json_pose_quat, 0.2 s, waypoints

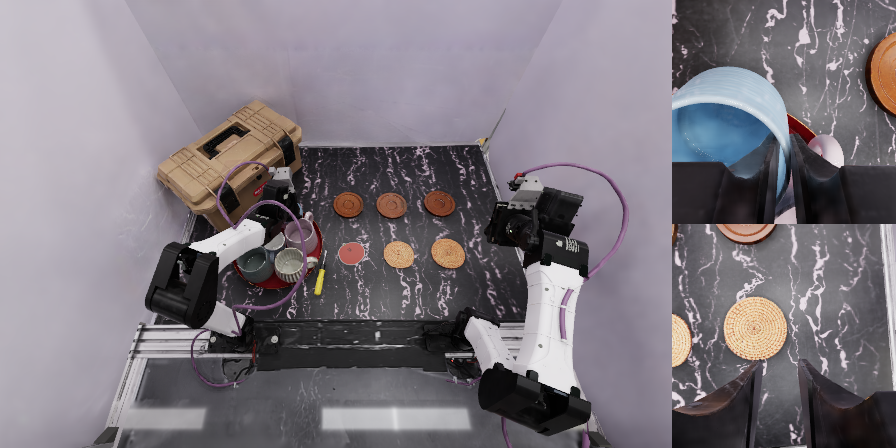R 229 -366 218, 74 -7 -67, -10 -99 -1, 28. L 390 174 93, 80 -15 -58, -4 -98 19, 7. Camera -126 23 852, 51 2 -86, 0 -100 -3
{"right": {"position": [0.229, -0.366, 0.218], "rotation": [0.015, 0.914, -0.048, 0.403], "gripper": 0.028}, "left": {"position": [0.390, 0.174, 0.093], "rotation": [0.095, 0.890, 0.025, 0.446], "gripper": 0.007}}

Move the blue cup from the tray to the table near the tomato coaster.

{"left": {"position": [0.391, 0.175, 0.125], "rotation": [0.093, 0.890, 0.029, 0.446], "gripper": 0.000}}
